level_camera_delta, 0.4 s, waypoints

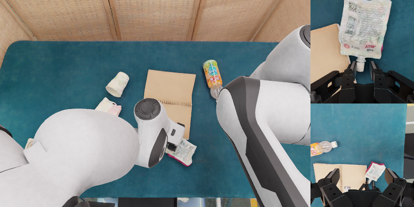R 242 574 192, 0 100 0, -8 0 -100, 85. L 39 841 163, 17 98 -7, -40 1 -92, 27. Camera 868, 1 93 36, 100 -1 0

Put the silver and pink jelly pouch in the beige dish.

R500500500500500500500 L494495488499497501500
